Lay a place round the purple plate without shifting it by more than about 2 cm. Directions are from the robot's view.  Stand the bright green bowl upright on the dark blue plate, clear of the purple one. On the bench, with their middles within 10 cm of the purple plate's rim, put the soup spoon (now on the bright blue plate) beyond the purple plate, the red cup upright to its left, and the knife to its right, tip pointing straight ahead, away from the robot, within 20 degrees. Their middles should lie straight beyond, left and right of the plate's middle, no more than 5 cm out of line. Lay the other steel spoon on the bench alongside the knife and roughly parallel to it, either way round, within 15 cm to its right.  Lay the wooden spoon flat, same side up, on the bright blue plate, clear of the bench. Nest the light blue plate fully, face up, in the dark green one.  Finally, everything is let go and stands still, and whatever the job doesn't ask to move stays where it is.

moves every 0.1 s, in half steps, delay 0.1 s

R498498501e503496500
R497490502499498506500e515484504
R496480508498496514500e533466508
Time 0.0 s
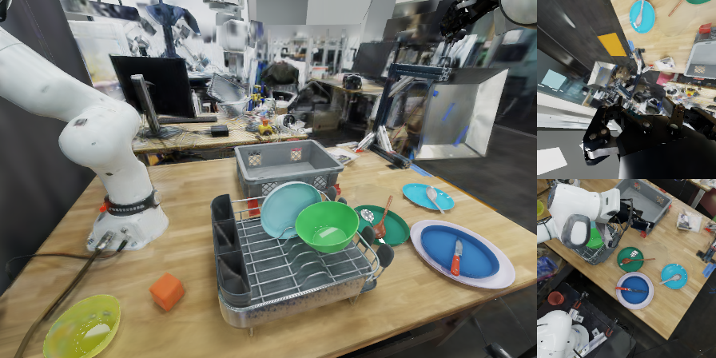C533 R608494392539554575410541517087e591462227

R495468514496494525500e556444516
R496458525493492535500e583422528
R500456537490490544500e608404545
R511464552485490551500e630394565
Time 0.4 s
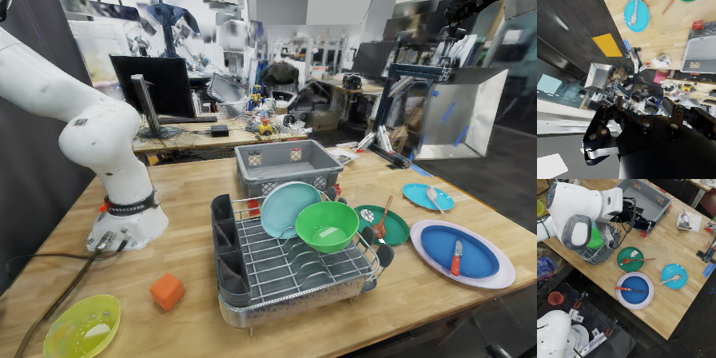C533 R609490392533557576407532516087e597457228

R528484564479490553500e650392588
R544510580473490555500e665398612
R559544593468492554500e674410638
R570584605464494552500e674430662
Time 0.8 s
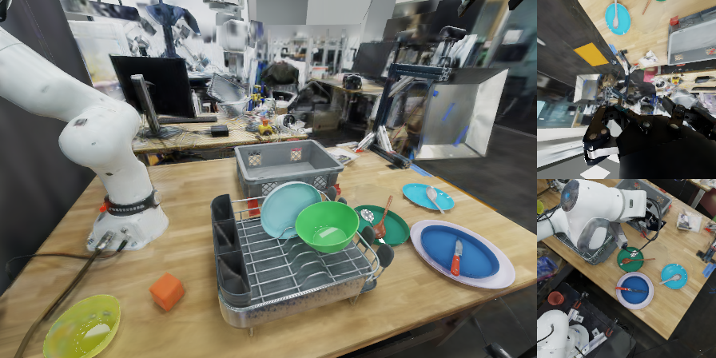C533 R615487399516567572401509513087e614445236

R579626613460496550500e670456683
R584672614455500543500e657484699
R585714609452502536500e640514710
R583748595450502527500e618542714
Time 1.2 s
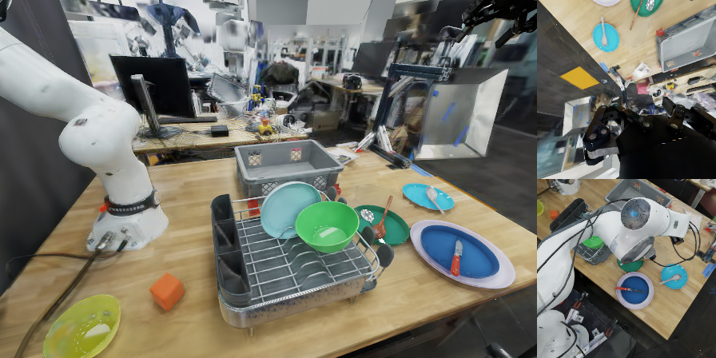C533 R627501410500580560402489515087e634437254

R552684571465500516500e577540657
R552696556464500512500e560558652
R555712537462502506500e545572646
R567746517458502501500e535588651
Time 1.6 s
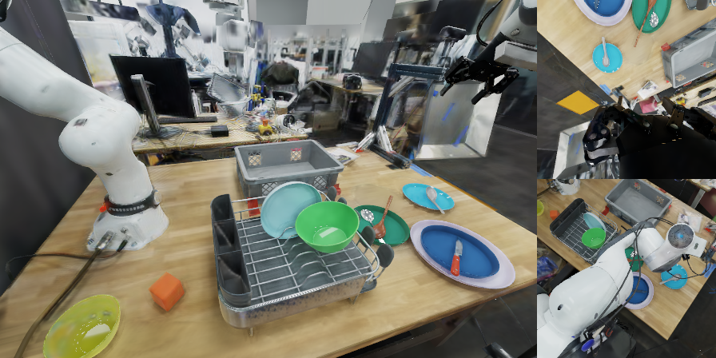C533 R640540419490591539404480522087e649443283

R577772500455502496500e527604654
R557696503468500494500e516584615
R554684495468498491500e506586602
R554668485472496489500e497586590
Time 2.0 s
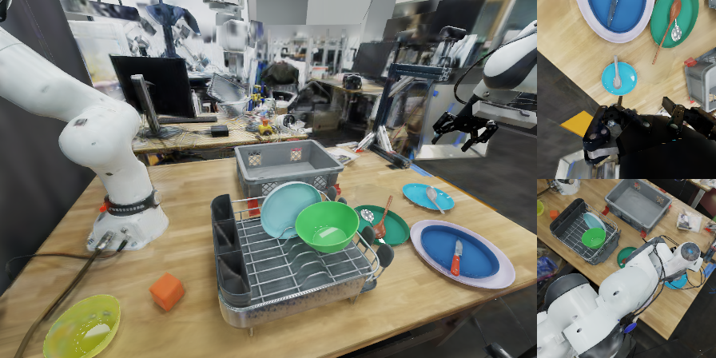C533 R649577417491598520405486528087e654455302

R559666472470496487500e491586582
R558656467472496486500e490584574
R550626473476496488500e490572560
R538580487483496490500e491554542
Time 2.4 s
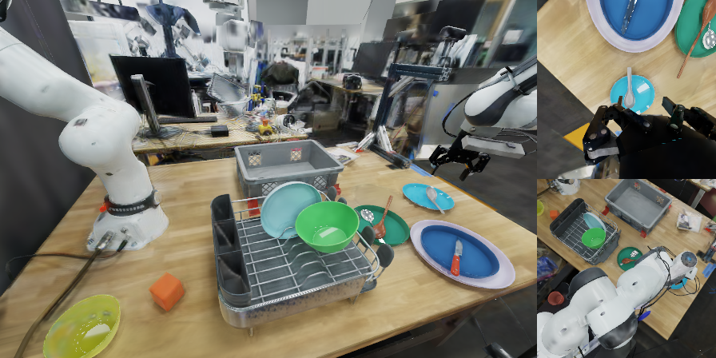C533 R655600411495600507405493530087e653465312

R526536501490496493500e494532522
R517506510495496494500
R513490510496496495500
R512488509
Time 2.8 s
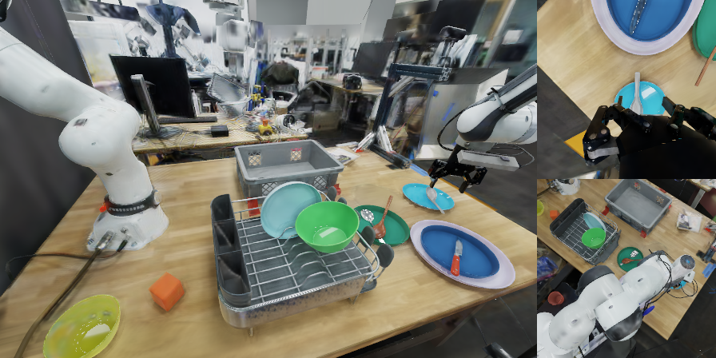C533 R659612408498600501405498530087e653472317

R510490507
R511492504
R508494504
R505496504
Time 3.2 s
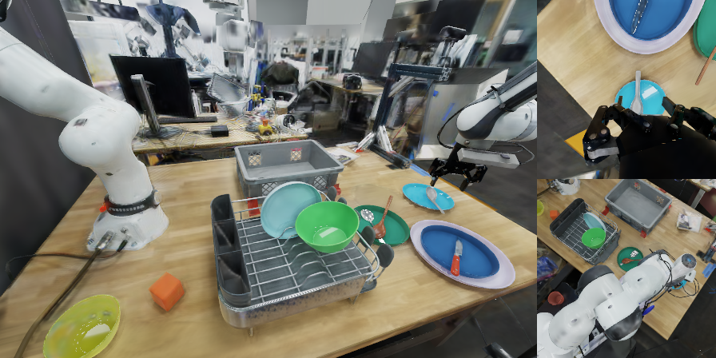C533 R660610409499600500404499529087e652472317

hold
hold
hold
hold
